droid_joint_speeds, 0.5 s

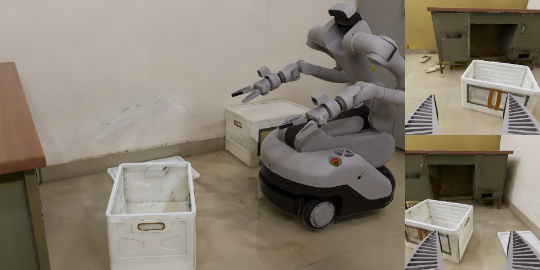R joints -108 1 6 -166 3 -38 4, 403 -249 567, 94 1 -35, 1 -100 1, 119. L joints 106 -2 -6 -164 -3 39 -3, 406 255 548, 93 1 -37, 2 -100 1, 119. Base. Camera 1310 1669 1133, -32 -88 -34, -94 35 0

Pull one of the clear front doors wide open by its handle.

[0.00, 0.00, 0.00, 0.00, 0.00, 0.00, 0.00, 0.01, 0.00, 0.00, 0.00, 0.00, 0.00, 0.00, 0.00, 0.01, 0.031, 0.042, -0.041]
